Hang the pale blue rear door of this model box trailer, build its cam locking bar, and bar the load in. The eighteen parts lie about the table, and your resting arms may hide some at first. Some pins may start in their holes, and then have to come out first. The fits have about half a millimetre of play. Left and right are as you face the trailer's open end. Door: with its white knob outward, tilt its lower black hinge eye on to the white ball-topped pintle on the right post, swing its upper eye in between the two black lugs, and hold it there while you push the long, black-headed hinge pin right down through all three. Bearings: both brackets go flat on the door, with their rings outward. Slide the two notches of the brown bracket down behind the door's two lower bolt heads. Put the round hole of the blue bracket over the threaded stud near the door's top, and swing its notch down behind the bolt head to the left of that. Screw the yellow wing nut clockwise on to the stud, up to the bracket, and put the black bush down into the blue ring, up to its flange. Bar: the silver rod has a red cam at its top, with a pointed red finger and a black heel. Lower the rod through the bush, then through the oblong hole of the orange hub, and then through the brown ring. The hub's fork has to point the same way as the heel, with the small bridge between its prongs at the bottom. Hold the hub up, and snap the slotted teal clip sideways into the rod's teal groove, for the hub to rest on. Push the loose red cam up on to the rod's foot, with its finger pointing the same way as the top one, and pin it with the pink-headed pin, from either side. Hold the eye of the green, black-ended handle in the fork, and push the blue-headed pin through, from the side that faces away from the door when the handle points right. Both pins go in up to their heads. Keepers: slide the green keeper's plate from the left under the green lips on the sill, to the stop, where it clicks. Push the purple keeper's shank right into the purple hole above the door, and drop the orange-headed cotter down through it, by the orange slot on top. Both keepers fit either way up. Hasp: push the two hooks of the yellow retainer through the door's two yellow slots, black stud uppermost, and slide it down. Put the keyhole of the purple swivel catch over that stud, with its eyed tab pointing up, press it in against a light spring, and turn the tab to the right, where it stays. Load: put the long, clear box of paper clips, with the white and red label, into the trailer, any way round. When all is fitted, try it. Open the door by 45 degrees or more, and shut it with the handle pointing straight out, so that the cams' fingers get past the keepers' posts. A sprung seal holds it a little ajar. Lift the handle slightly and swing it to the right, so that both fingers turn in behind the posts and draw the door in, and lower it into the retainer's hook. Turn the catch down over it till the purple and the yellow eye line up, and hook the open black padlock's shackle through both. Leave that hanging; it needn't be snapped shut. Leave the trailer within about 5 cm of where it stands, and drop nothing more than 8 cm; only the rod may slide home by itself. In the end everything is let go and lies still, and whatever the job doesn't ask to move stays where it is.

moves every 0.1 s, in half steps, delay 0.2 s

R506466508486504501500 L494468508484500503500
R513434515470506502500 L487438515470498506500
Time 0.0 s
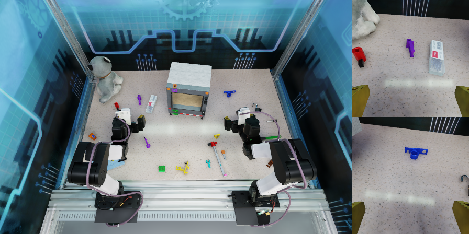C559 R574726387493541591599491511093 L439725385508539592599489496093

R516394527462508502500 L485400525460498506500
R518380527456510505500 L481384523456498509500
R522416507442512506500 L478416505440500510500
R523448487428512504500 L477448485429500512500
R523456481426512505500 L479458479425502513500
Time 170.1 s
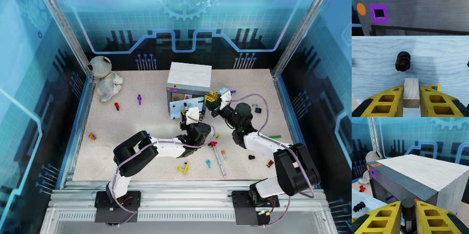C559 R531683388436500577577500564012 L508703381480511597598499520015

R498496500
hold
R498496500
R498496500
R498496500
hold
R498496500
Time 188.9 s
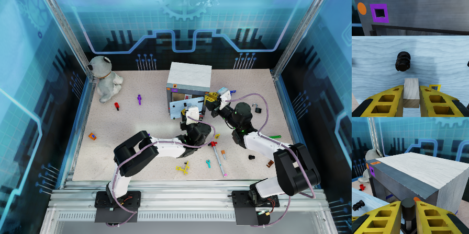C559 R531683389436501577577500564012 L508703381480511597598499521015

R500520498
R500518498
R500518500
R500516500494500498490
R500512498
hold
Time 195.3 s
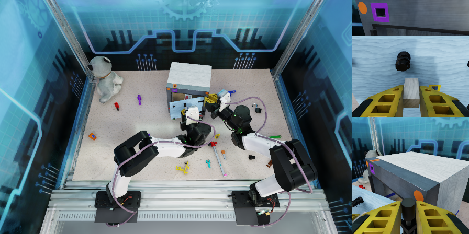C559 R531686388436498577577500564012 L508703381479511597598499521015

R500530500490500497490 L504498498
R500530500490500495490 L504498498
R500530500492500496490 L504498498
R500530500492500496490
R500528500492500496490
R500530500490500495490
R500530500490500495490
R500530500490500497490
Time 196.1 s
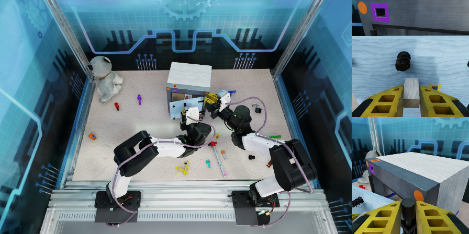C559 R531686388436498577577500564012 L508703381479511597598499521015

R500528500492500496490
R500528500492500496490
R500528500490500495490
R500530500490500495490
R500530500490500497490
R500528500492500496490
R500520500492500496490
R500514498494500496490
R498508496494500496490
R496500494496500496490
R498494496
R500486496498500498490
R500486498
R502486496
R500486496
R500488496
R502488496
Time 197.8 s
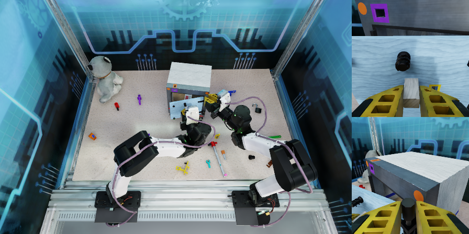C559 R531686389436498577577500564012 L508703381479511597598499521015

R502488496
R502488496
R500486496
R500486496
R502486496
R502488496
R500488496
R500488496
R500492498500500500514
R500498500500500500513
R498500500500500500510
R498476502508500504500
R498476502508500504500
R498474502508500504500
R498474502508500504500
R498476502508500504500
R498476502508500504500
R498476502508500504500
R498476502508500504500
R498476502508500504500
R498476502508500504500
R498476502508500504500
R498476500508500502500
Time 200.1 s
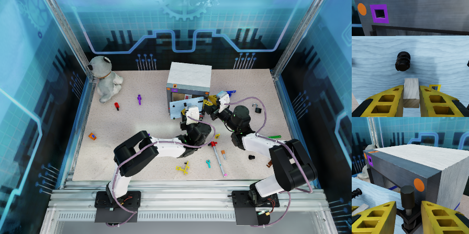C559 R531689388436503577577501564024 L508703381479511597598500521015

R498478500508500502500
R498478500508500502500
R498478500506500502500
R500480502506500502500
R502482502506500502500
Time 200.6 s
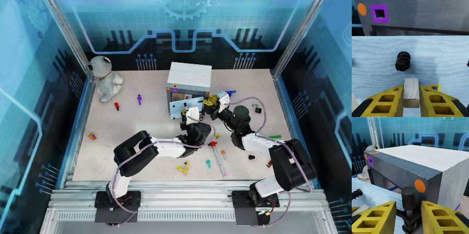C559 R530689388436502577577501564024 L508703381479511597598500521015

R502482502
R502488502
R502492502
R502494500
hold
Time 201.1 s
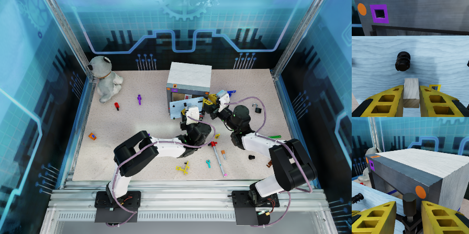C559 R530687388436500577577500564024 L508703381479511597598500521015

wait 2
R504486498
R508474498
R506464496498502498500
R504462494494502496500
R502480496479504485476
R500502500464508476476
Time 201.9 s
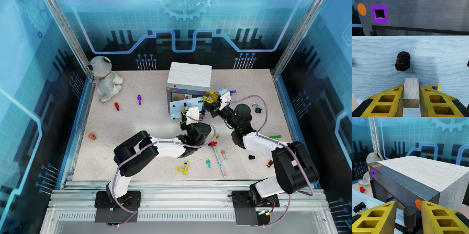C559 R530679388436496577577499564024 L508703381479511597598500521015

R502520504454512469493
R502536504446514465500
R504552502442516461500
R508558498439516460500
R512566493446514463500
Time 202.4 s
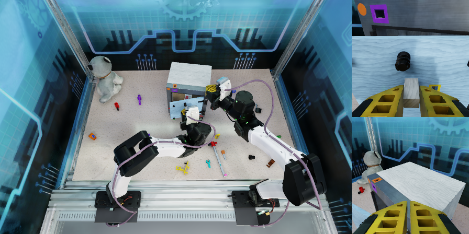C559 R529670390439511579579499561000 L508703381479511597598500521015

R514576493450514467500
R514594493458510472500
R510600495467508478500
R508584496475504483500
R506572496481504487500
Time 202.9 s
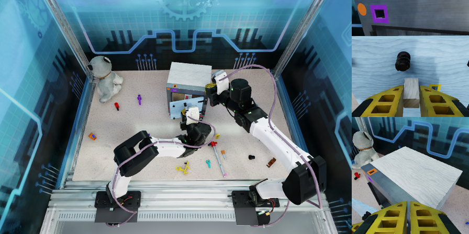C559 R530671390447534578582500557000 L508703381479511597598500521015

R504572496483502489500
R504570496485502489500
R504570496485502489500
R504566496485502489500
R502562498485502491500
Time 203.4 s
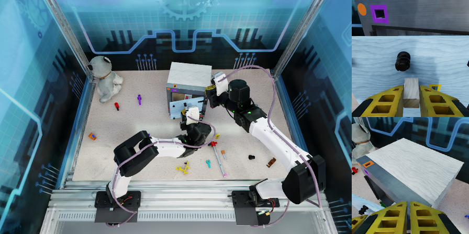C559 R530674390448537577583499556000 L508703381479511597598500521015

R502562498485502491500
R502560498485502491500
R502554496487502491500
R502536496492500494500
R502518496496500496500
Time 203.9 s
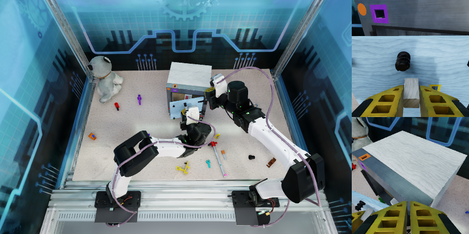C559 R530678390450541576583499555000 L508703381479511597598500521015

R502506498
hold
hold
hold
hold
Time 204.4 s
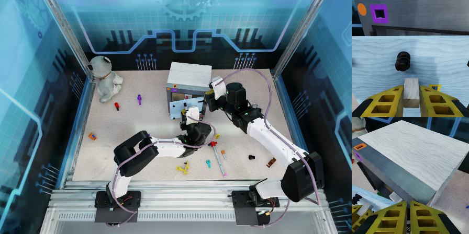C559 R530681389451544575583499555000 L508703381479511597598500521015

hold
R502502498
R502506494
R502510492
R504512492498500502500
R503518490
R503524490
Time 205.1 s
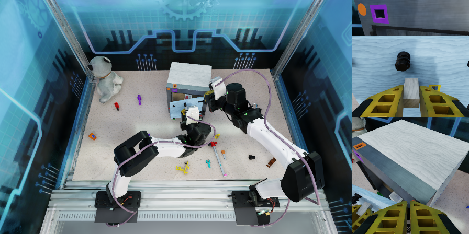C559 R530682389451543575583499555000 L508703381479511597598500521015

R503530490
R503536490494500498500
R503538490492500498500
R505542488490500497500
R505550488488500497500
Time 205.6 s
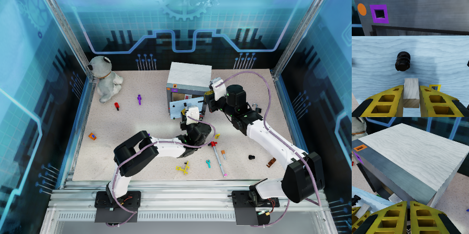C559 R530682389450540577583498555000 L508703381479511597598500521015

R505550486486500495500
R505550486486500495500
R505550486484500495500
R505550486484500495500
R505550486484500493500
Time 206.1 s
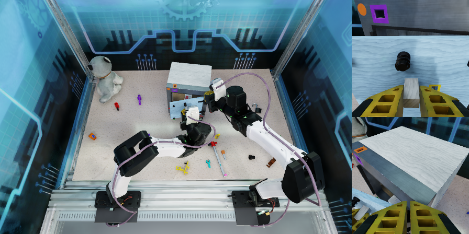C559 R530682390449537578583498555000 L508703381479511597598500521015

R505550486484500493500
R507550486482500493500
R505548486484500493500
R505546488484500493500
R505544488484500493500
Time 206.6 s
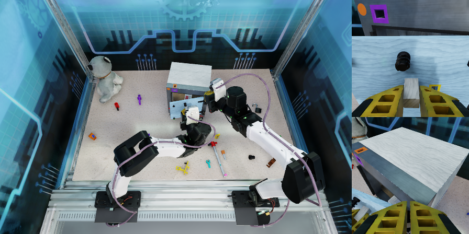C559 R530682390449536578583498555000 L508703381479511597598500521015

R505544488484500493500
R505544488484500493500
R505544488484500493500
R505544488484500493500
R505544488484500493500
R505544488484500493500
R505544488484500493500
R505544488484500493500
R500500500500500500500
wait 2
R500504498
R502502496
R504498496
R508500494
R510498493
R510506493498502498500
R508512494
R506518494496500498500
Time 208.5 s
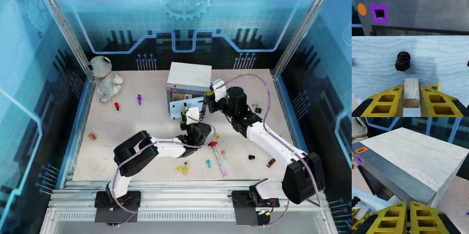C559 R530682389449536578583498555000 L508703381479511597598500521015

R508518496
R508524494492500496500
R506530492490500495500
R506532492488500495500
R506532492488500495500
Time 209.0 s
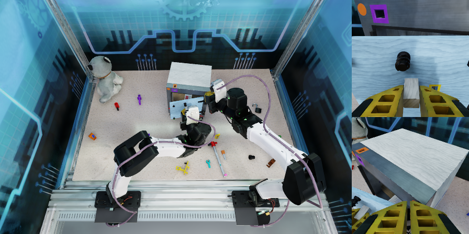C559 R531682389449535579583497555000 L508703381479511597598500521015

R508532494488502495500
R507532492488500495500 L500502500500500498490
R508532494488500495500
R508532494488502495500
R506532492488500495500
R506532492488500495500
R506532492488500495500
R506532492488500495500
R506532492488500495500
R506530492488500495500
R504530492488500495500
R504530492488500495500
R504530492488500495500
R504530492488500495500
R504530492488500495500
R504530492488500495500
R506530492488500495500
R506530492488500495500
R506530492490500495500
R504530492490500495500
R504514492492500496500
R504498494494500496500
R502486494492504496500
R496454500498506500500
R498454502486516497500
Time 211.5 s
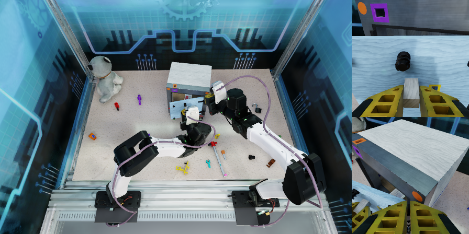C559 R531685388450539577584498555000 L508703381479511597598499521015

R498454506478526495500
R497456510474532496500
R497444518478536497500
R499436522480540499500
R500426526484542499500
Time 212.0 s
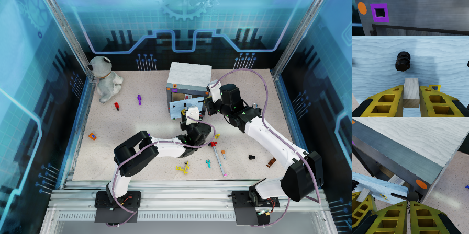C559 R531688385462560570588500547000 L508703381479511597598499521015

R500414530488542501500
R498412530490542503500
R498420528490542503500
R495428524488542501500
R493436522492538502500
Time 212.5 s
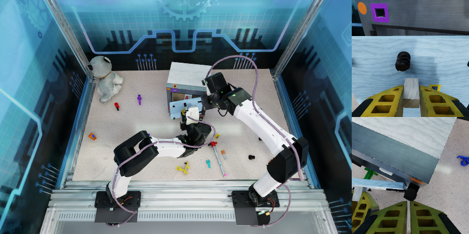C559 R532687385487582556597498525000 L508703381479511597598499521015

R495444522496534504500
R499454522504526508500
R498458528513518511500
R492456535521512513500
R485454543527508514500
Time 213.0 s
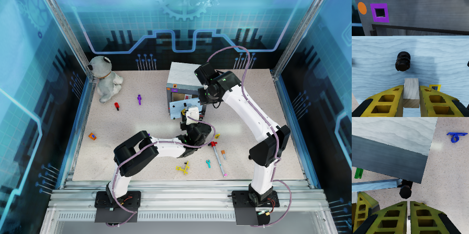C559 R533687384501591542599494511000 L508703381479511597598499521015

R481458547529506516500
R481460549529506516500
R479454551531506518500
R473440554535506520500
R471436556535506520500
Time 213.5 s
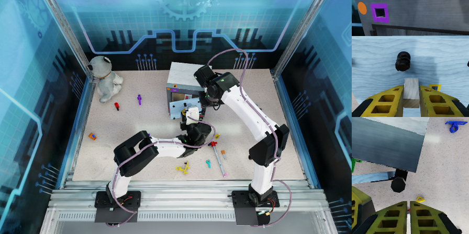C559 R535690382504592538599491510000 L508703381479511597598499521015

R471436556535506520500
R473436556535506520500
R473436554535504520500
R473442548531502520500
R476452540525502517500
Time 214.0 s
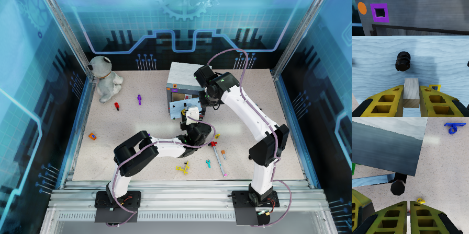C559 R534689383504591541599492508000 L508703381479511597598499521015

R482462529519500513500
R487472521515500509500
R493486510508500506500
R498492502
R500496498
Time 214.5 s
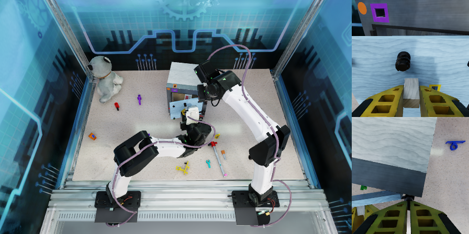C559 R531683389498586551600498506000 L508703381479511597598499521015

R502498496
R504500496
R502502496
R502504496
R502506496
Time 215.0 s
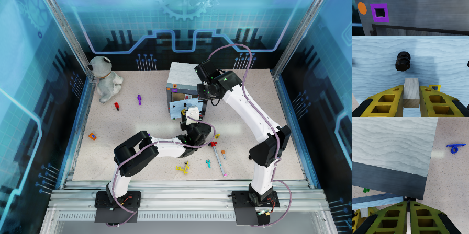C559 R531682389497585552600499506000 L508703381479511597598499521015

R502506496
R502506496
R502506496
R512498473508498500540 L497500510500510500490
R521492455518498501540 L493500518500518500490
R521480455522500501525 L495500518500524500490
R510460473530498506500 L497498520500526500490
R501466490528500506500 L499498520500526502490
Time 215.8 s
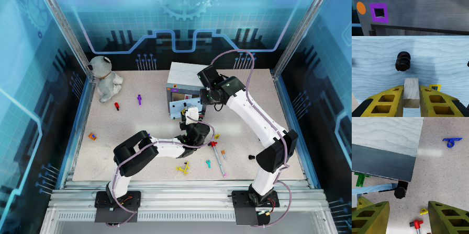C559 R535684383499585553600497506039 L508703382482511598598499518015

R506488492522500503500 L499498518500522502490
R502492494518500501500 L499498516500520502490
R500490496516500501500 L499498514500518500490
R498486498514500501500 L499500512500516500490
R496488502512500501500 L499500510500514500490
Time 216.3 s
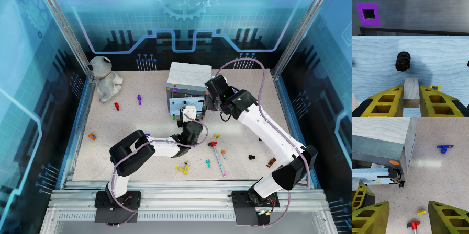C559 R538679377497577564600499506040 L508703385493511599600499507015

R494494504508498500500 L499500514500518500490
R492498506 L499500518500524500490
R493502508 L499498522500528500490
R493502508 L501498518500524500490
R492502506 L501498512500516500490
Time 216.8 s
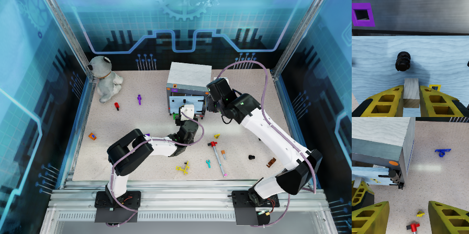C559 R539677376497574567600499506040 L507703387503511599600499497015

R492502506 L500500506500510500490
R494502504 L500500504500506500490
R496504504
R498506502
R498506502
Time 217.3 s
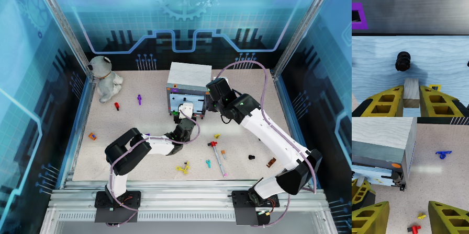C559 R538677377496573569600500506040 L508703388508511599600499492015

R498506502
R498506500
R498506500
R498506502
R500506502
R500506502
R500504500
hold
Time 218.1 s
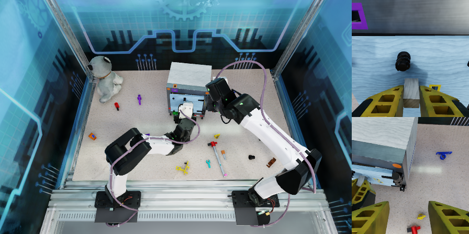C559 R538677377496573569600499507040 L508703388508511599600499492015

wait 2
L498500500500502500524
L500500500500500500524
L498500500500500500520
L492498500
L490498501500494500500
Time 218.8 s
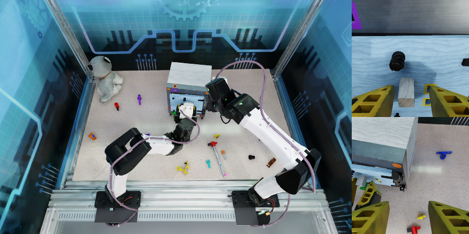C559 R538677377496573568600499507040 L509703388511512599599499489038

L488498501500494500500
L490498501
L492498500
L492498500
L492498500
L492500500
L494498500
L496498500
hold
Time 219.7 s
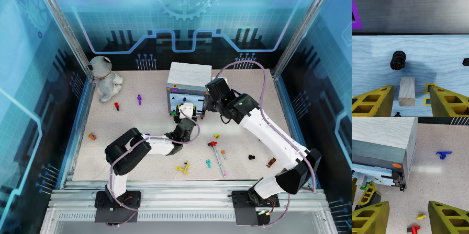C559 R538677377496573568600499507040 L508703388510512599600499490038

hold
hold
R523516487496508502500 L500496494
R546532473492516502500 L499496488
R566540460490524505500 L499496482
R554508469498522508500 L499496482
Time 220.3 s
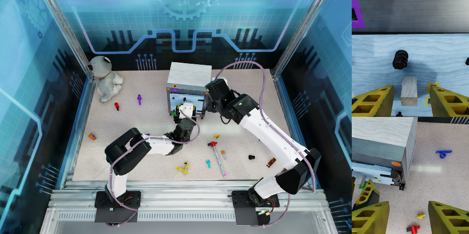C559 R539682375499576565600497506040 L508704388509512599600499491038

R560496466501524512500 L501490478
R566504462501526512500 L501484476
R577522453495530510500 L502484472
R579528451495530510500 L505484456
R575526449495530510500 L504484442
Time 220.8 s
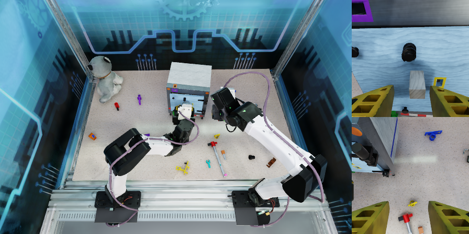C559 R550689368505579561600499493040 L506705387507513599600501493038

R575530447493530510500 L504482432
R573530447493530510500 L484484443504510494500
R573532447491530511500 L465488458502516496500
R571534444491528511500 L454492467502524496500
R569536444491528511500 L457484479504532492500
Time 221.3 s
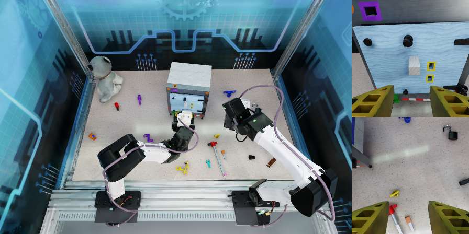C559 R563697361513582556597500477040 L504704377509514599599502490038

R566538440489526513500 L461480484507540490500
R563540442489526513500 L467480486507544492500
R561540442489526515500 L473480482508548494500
R558542440487524515500 L479478479510552493500
R558542440487524515500 L481476477510554493500
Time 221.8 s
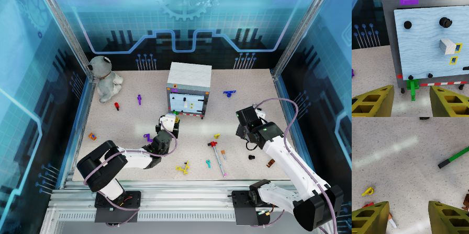C559 R578705352521585548591500459040 L489707374521517596598502479038

R556542440487522513500 L482478475512554495500
R552544441487520513500 L484478473512556495500
R550542441489518511500 L486478471512558497500
R551542443489516511500 L486478469512558497500
R551542445489516511500 L488480465512560499500
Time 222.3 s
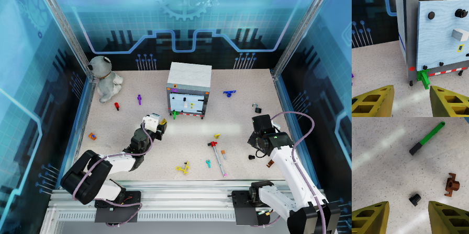C559 R593715341527590535580500439040 L475709373541519589591498458038

R549542449489514513500 L488486461510562499500
R545544455491512513500 L485492457510562501500
R538540466497508510500 L489496455508562502500
R531534478501504510500 L495500454508560504500
R521522491504500508500 L507502457504554504500
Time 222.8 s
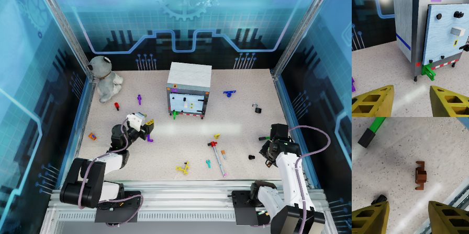C559 R605724329528594521568496427040 L464708373558516580581497442038

R510516505508496506500 L508506463502548504500
R501516514508494506500 L504504470502544502500
R497516516508494506500 L499502478504538502500
R499514516506496506500 L501500480502534502500
R499512514508496506500 L505500482502532502500
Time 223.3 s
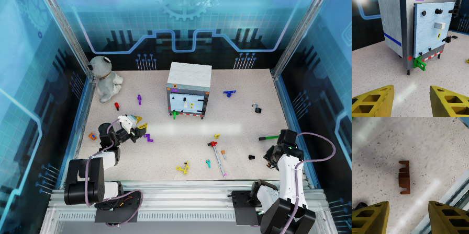C559 R610730326527595518565495425040 L458708368572516567568498427038

R499510514508496504500 L503500484502530500500
R499510512508496504500 L499502484502528500500
R497508512506496506500 L499504484500526500500
R497506510506498506500 L503502486502524500500
R497504510506498506500 L507502488500520498500
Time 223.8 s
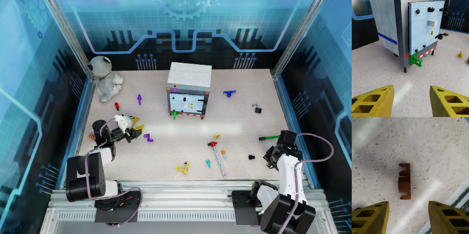C559 R611733327527594518566495425040 L455708367579516559560499420038

R494502508506498506500 L511502487500516498500
R494500508506498506500 L511502489500514498500
R492500506506498506500 L509500491500512498500
R492500506506498506500 L510498493502512498500
R494500504504498504500 L508498496500510498500
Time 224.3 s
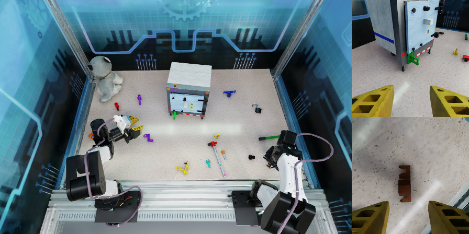C559 R611733328527595519566496425040 L455709366581516556557499418038

R496498504 L506498498500508498500
R498496504 L504498498
R498496502
hold
hold
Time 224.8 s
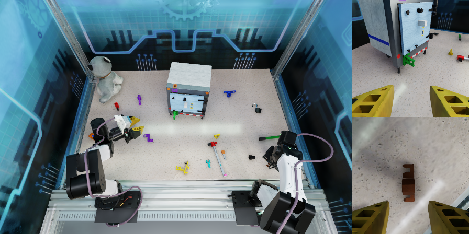C559 R610734328525595520567498425040 L456708366584515552553499415038

hold
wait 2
R506514504
R512526507
R515536509
R515534511
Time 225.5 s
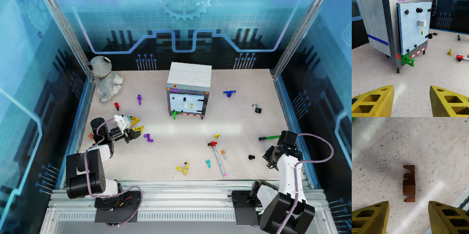C559 R611734328525594521566499425040 L456709365584515552552499415038

R513526513
R511514513
R511512511
R508516507
R506522506
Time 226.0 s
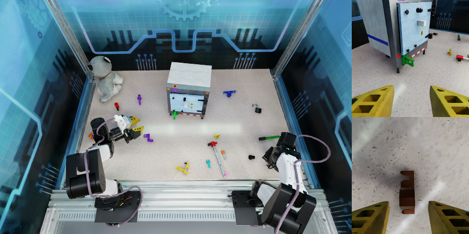C559 R612739329525595520566498425040 L456709365584515552552499415038

R506524506
R506520506
R506512506
R504506504
R502506502
